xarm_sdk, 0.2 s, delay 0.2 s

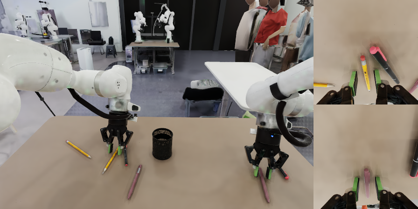R 454 -386 15, -41 11 -90, -28 -96 1, 30. L 564 168 15, -42 9 -91, -22 -98 0, 31. Camera -8 -7 535, 89 1 -47, 1 -100 1
right.set_servo_cartesian([453.8, -386.3, 15.0, 179.6, 25.3, -16.3])
right.set_gripper_position(318)
left.set_servo_cartesian([563.8, 168.3, 15.0, 179.8, 25.2, -12.7])
left.set_gripper_position(324)

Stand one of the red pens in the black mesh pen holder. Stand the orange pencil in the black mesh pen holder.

right.set_servo_cartesian([454.3, -386.2, 15.0, 179.6, 25.3, -16.3])
right.set_gripper_position(4)
left.set_servo_cartesian([564.1, 167.8, 14.7, 179.8, 25.1, -13.1])
left.set_gripper_position(1)
